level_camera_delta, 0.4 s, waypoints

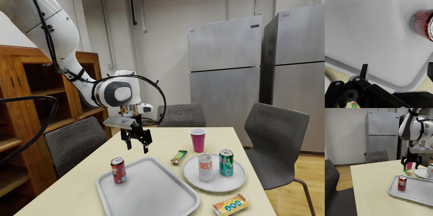R -141 334 629, 0 100 0, -87 0 50, 87. Camera 474, -2 23 97, 100 10 0

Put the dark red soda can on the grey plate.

R403499489499502500499
